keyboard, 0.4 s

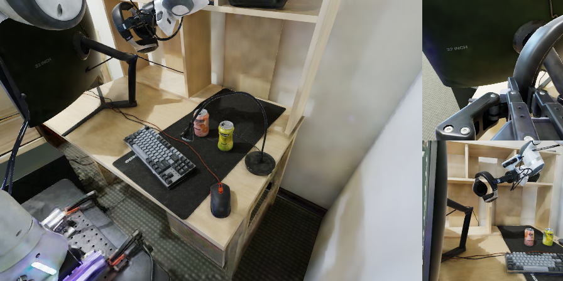R -331 185 873, -92 34 17, 23 14 96, 14. Camera 617, 0 65 76, 100 0 0

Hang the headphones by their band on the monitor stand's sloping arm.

> a6 r21 w47 k16 e5 j18 x14
